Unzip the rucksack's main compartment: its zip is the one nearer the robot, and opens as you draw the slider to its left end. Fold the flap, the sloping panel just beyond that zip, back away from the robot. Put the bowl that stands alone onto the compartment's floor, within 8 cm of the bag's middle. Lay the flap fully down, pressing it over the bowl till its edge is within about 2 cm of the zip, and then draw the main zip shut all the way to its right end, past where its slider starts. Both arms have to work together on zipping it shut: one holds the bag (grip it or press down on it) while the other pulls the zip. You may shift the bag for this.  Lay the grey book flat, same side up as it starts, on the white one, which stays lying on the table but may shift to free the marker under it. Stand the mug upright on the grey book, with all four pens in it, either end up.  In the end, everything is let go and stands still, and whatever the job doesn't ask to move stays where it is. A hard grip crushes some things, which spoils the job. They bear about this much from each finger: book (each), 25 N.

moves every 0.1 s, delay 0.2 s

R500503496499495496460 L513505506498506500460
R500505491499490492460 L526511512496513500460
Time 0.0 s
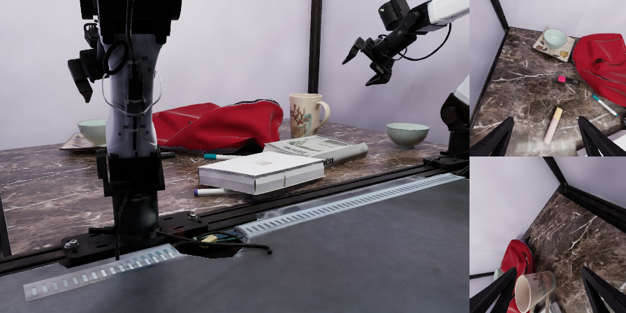C514 R586511566455557569576565496094 L435516456470569566583485554094

R500506489498488491460 L532513514495515500460
R500505487498485489460 L537514517494518501460
R500503487499483488460 L538514518495519501460
R499500488500484489469 L534511517496518502470
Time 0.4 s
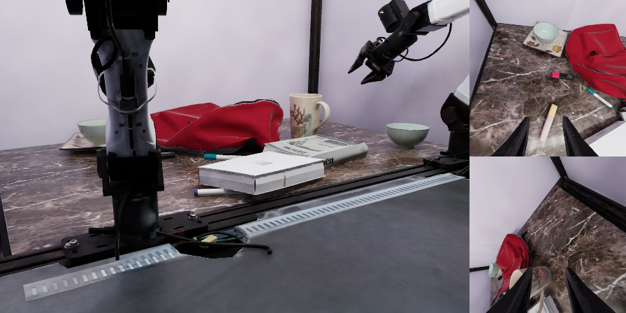C514 R586515563454562563581559500031 L443519459478573565589487544030

R499501488499483488486 L535509519497518502488
R499503486499482488500 L537507522498519501500
R500502488499483489500 L535504522500518501500
R500503487499482489500 L537501524501519500500
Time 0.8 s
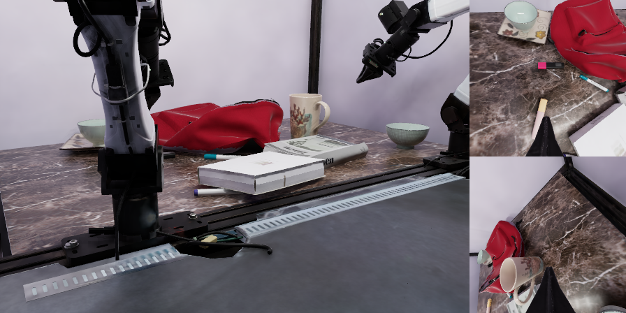C514 R587517559453569555586550511000 L454526463489579561595490529000

R500503486498482488500 L538498526502520500500
R499502487499483489500 L537497526502519500500
R500502486498483488500 L539499527501520500500
R500504485498482488500 L541501526500521500500
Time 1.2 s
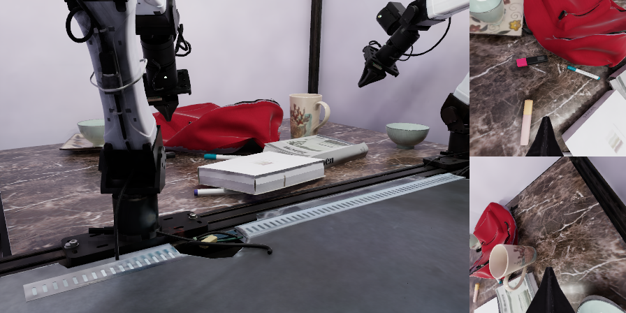C514 R587520555454576546589540522000 L464530468500582557599491512000

R500503486498483489500 L539499525501520500500
R499504484498482489500 L541501525501521499500
R498504483498481489500 L542501524500522499500
R497502484498481490500 L540500523501520499500
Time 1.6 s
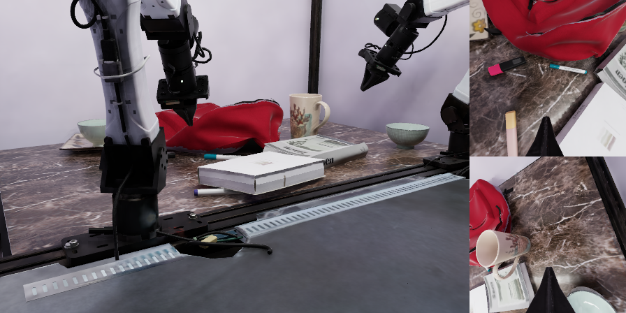C514 R589523552458582538589531533000 L475534473510585552599491496000

R497503484498481489500 L542502524500521498500
R498504483498481488500 L543503522500522498500
R498503484498482489500 L541502521500521498500
R500504484498482488500 L543504520499522498500
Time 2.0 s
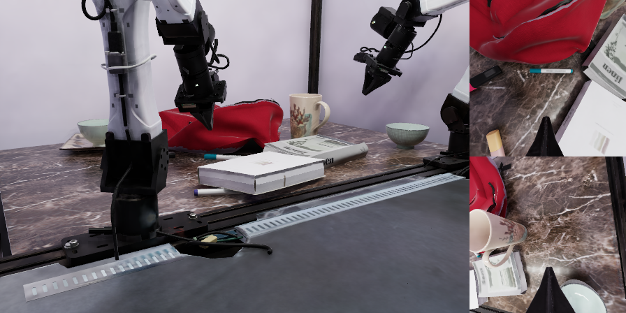C514 R589525548461588528586523546000 L485537479519587546597490478000

R502504484498482487500 L544505519498522498500
R501504485498483488500 L541504518498521498500
R502504485498482487500 L542507514496522499500
R503504485498483487500 L541508511495522499500
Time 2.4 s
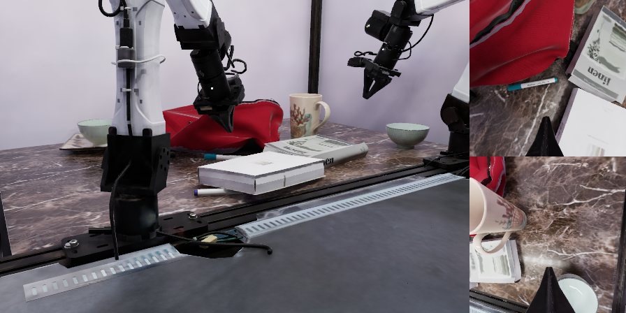C514 R589528543467592520580516558000 L497540487528588539591488461000

R503504486498483487500 L540507510495521499500
R503506483497482486500 L529505504496516499500
R504507482497480484500 L517501496497511499500
R504507481497479484500 L508497493498507499500
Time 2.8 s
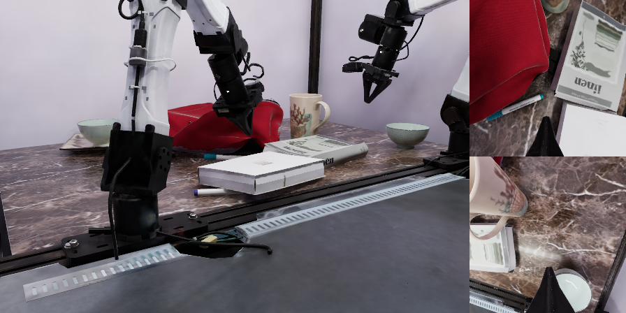C514 R589531539476596512571509570000 L508544492534589530583486447000

R505506482497480485500 L506495495499505499500
R505504485497483487500 L506494497500504498500
R505501490498487490500 L507494498501504498500
R504500491499489491500 L506495499501503498500
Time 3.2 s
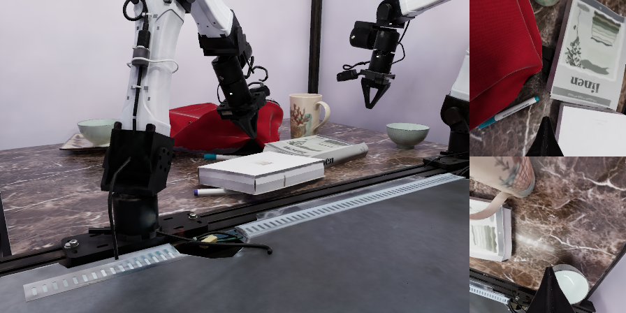C514 R590534534486599506559504580000 L508545491534590527582485445000

R504499491499489492500 L505495499
R503500490499489491500 L503496500
R503501490498489491500 L502497500
R504500491498489491500 L500498500
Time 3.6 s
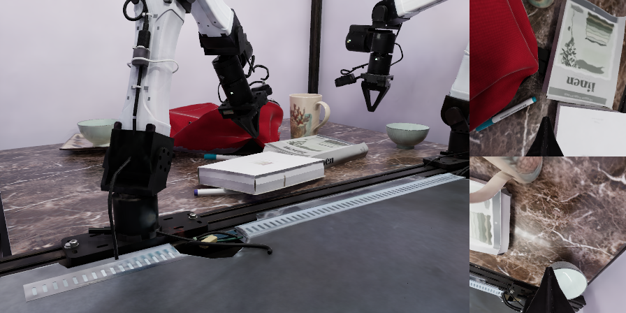C514 R590535532492600504552501585000 L509544490536589527580484443000

R503498494499492493500
R503496496499494495500
R503496497499496497500
R502496497499497497500
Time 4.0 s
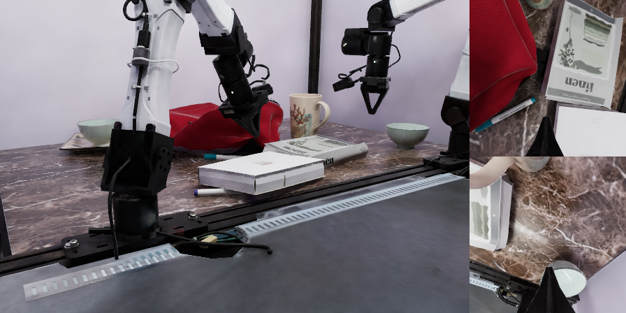C514 R590537530497600503547499589000 L510544490537589527580484442000

R502496497499497498500
R502496497499497498500
R502496498500498498500
R501498498
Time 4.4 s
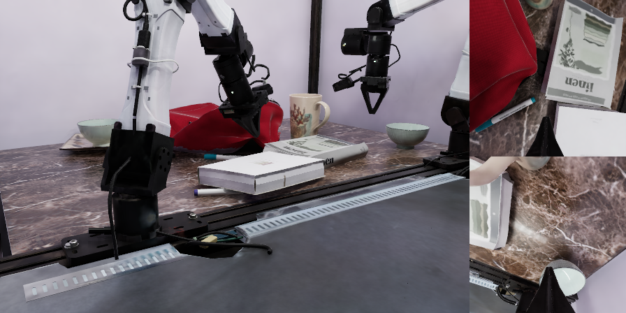C514 R591536530498600502545499589000 L510544490537589527580484442000

hold
hold
hold
hold
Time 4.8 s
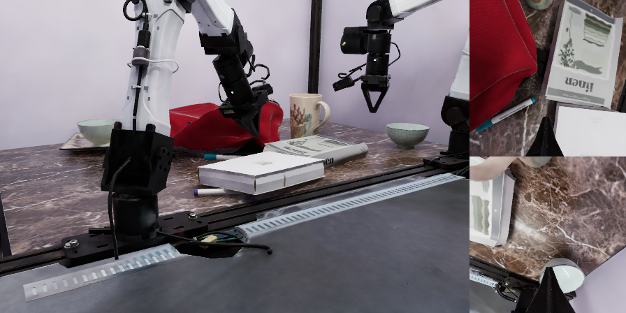C514 R591536530499600502544498590000 L510544490537589527580484442000

hold
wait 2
L502514499
L505527499
L509537500
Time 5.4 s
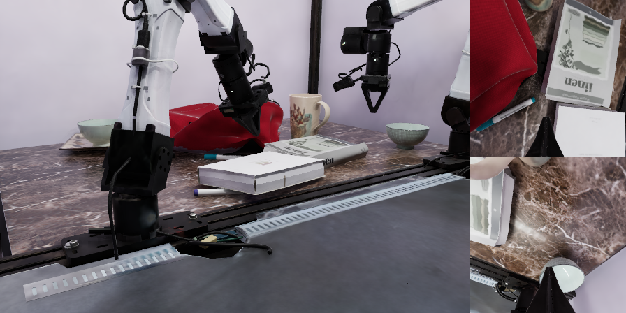C514 R591536530499600502544498590000 L510543490537589527580484442000

L512541502
L518536508
L521532511
L525523514
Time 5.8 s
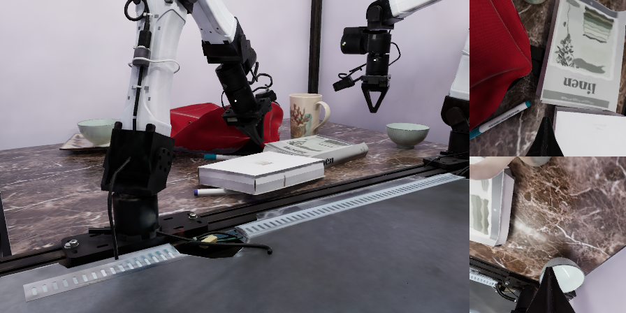C514 R591536530499600502544498590000 L513550489538588527579484441000

L528514518
L530507522
L530508520500497501500
L528512517498497502500
